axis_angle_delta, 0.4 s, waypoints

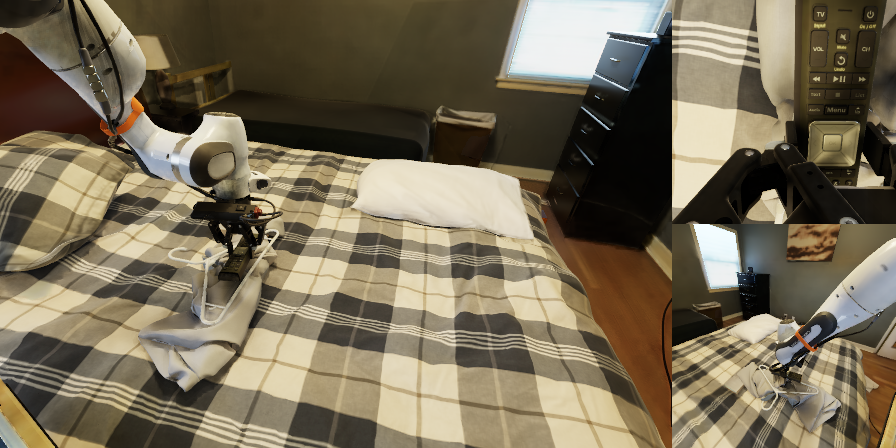R 569 180 118, -4 -5 -100, -47 88 -2, 50. Camera 98 -388 660, 72 44 -53, 54 -84 4

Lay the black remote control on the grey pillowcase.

position: -0.1 2.0 -1.5; rotation: 0.31 0.29 -0.91 4.3; gripper: 1.0
